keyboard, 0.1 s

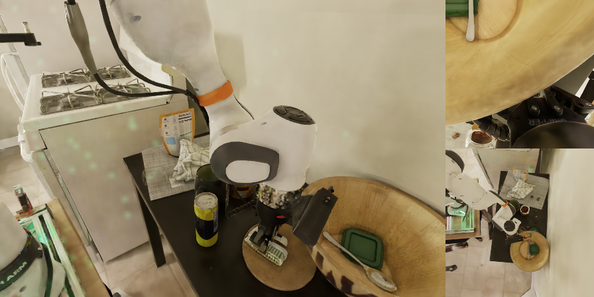R 116 483 323, 0 100 -1, -64 -1 -77, 25. Camera 522, 1 54 84, 100 -2 0

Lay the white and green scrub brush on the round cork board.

> x25
